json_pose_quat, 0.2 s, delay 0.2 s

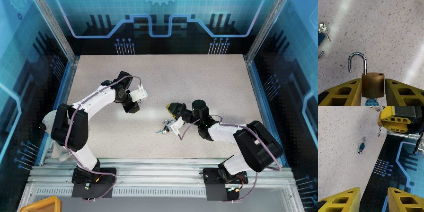R 295 -48 125, 54 78 -32, 5 35 94, 27. L 326 126 88, 17 -33 -93, -89 -45 -1, 23. Camera -177 -7 949, 51 1 -86, 0 -100 -1
{"right": {"position": [0.295, -0.048, 0.125], "rotation": [0.217, 0.180, 0.792, 0.542], "gripper": 0.027}, "left": {"position": [0.326, 0.126, 0.088], "rotation": [0.095, 0.835, -0.517, 0.162], "gripper": 0.023}}

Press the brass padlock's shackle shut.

{"right": {"position": [0.304, -0.038, 0.120], "rotation": [0.214, 0.177, 0.796, 0.538], "gripper": 0.026}, "left": {"position": [0.325, 0.060, 0.101], "rotation": [0.215, 0.594, -0.754, 0.179], "gripper": 0.000}}
